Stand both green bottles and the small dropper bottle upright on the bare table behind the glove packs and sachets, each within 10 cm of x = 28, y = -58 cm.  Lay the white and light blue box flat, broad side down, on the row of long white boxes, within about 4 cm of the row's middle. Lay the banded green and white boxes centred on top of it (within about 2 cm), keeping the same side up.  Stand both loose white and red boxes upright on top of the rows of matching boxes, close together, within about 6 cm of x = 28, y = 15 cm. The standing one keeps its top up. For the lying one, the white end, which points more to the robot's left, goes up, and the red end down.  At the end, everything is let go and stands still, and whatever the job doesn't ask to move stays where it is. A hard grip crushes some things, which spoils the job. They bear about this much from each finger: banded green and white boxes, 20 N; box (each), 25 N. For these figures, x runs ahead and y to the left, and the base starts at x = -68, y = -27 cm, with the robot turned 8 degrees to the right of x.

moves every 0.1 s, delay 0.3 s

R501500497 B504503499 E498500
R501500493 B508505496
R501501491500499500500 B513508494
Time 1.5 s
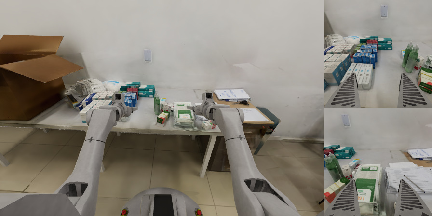C530 R565611442498543590600501502119e556593285 L449614440499543590600500502119e441594282 E500530

R502502491 B516510493
R503502490499498500500 B518512492
R503502490 B518513492
R504502491 B519513492
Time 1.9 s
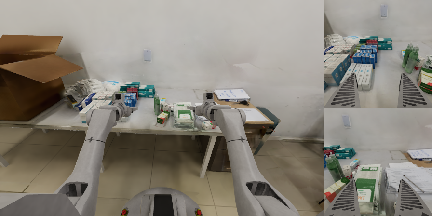C530 R565610441497542591600501503119e557593284 L449614440499543590600500502119e441594282 E500530

R502503491500499500500 B519513492
R502502491 B519513492
R503502490500498500500 B519513492
R502502490 B518513492
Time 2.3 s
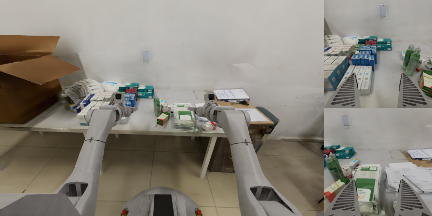C531 R563611438496543590600501504119e555595282 L446615442500543590600500501119e437594284 E500530

R504503491 B518513492
R502502491 B518514491
R502502490499499500500 B519514491
R502502490499498500500 B519514492
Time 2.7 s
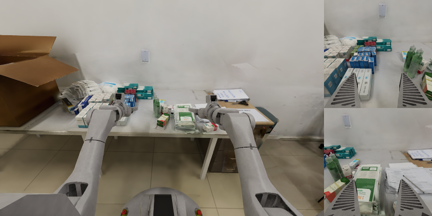C531 R561607439495542590600500505119e553593284 L443611446500543590600500500119e434590289 E500530

R504501491 B519513492
R503502491500499500500 B519513492
R502502491 B519513492
R503502491500498501500 B518513492
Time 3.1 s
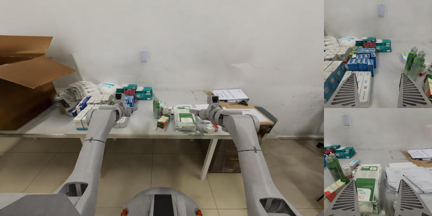C530 R566612431492543590600500508119e562599276 L448616439498543590600500502119e441595281 E500530

R503501491 B518513492
R504501491 B518513492
R502501491500499500500 B518513491
R502502490 B519513492
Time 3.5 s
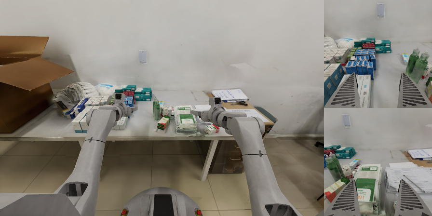C530 R570609431491543590600501510119e565597277 L451613444499543590600500501119e442592286 E500530

R503502490499499500500 B519513491
R502502491499498500500 B519513492
R503501491 B519514492
R503501491 B518514492
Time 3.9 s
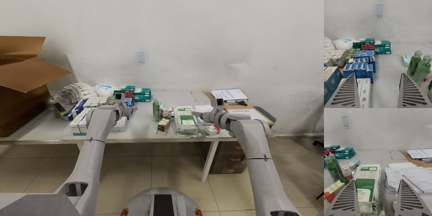C531 R563608425490542590599501510119e558598272 L443613441499543590600500501119e434592283 E500530

R503502491500499500500 B518514492
R503502491 B518513492
R503501491500498500500 B518513492
R502500491 B519513492
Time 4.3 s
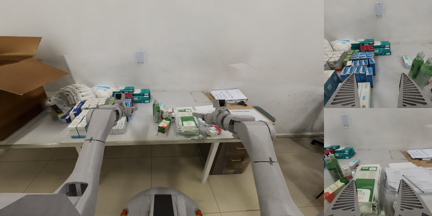C530 R567607423487543589599501514119e567597270 L446611439497543590600500503119e441591281 E500530

R503501491 B519513491
R502501491500499500500 B519513491
R503501491 B519513491
R503501491500498500500 B518514492
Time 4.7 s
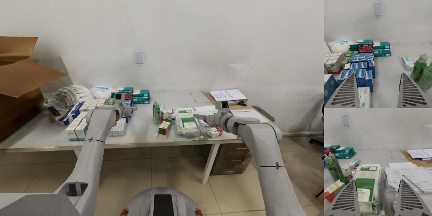C531 R568610418487543590599501513119e565600266 L446614441500543590600500501119e437593283 E500530

R502501491 B518514492
R504500491 B518514492
R503500491500499500500 B518513492
R502501491 B518513492
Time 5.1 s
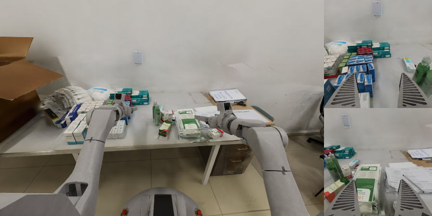C530 R573608416486543589599501516119e571599265 L450612442499543590600500501119e441591284 E500530

R502501491499498500500 B518513492
R503501491 B519513492
R504501491 B519513492
R502502491500499500500 B519513492
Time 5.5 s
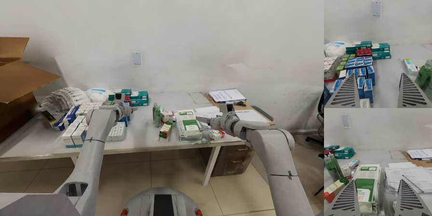C530 R569608413484542589598501517119e568599261 L444612440498543590600500502119e437591282 E500530

R502502491 B518514491
R503501491500498500500 B518514491
R503500491 B518514492
R504500492 B518513492
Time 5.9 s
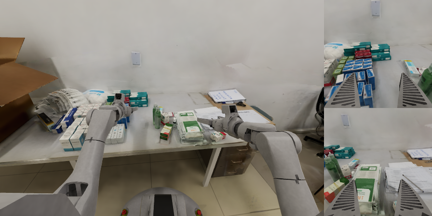C531 R571611412483543589598501518119e570603261 L446615444499543590600500501119e437594286 E500530

R502500492500498500500 B518513492
R502499491 B518513492
R504500491 B518513492
R503500491 B518514492
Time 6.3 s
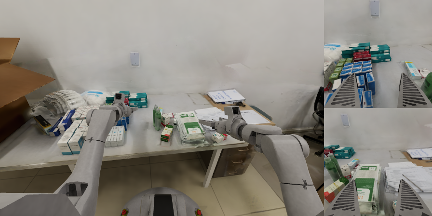C531 R573609405481543588598501520119e573601255 L447613440499543590600500501119e438592282 E500530

R502500492500498500500 B519514492
R502500492 B519514492
R504500492 B519513491
R503500491500499500500 B519513492
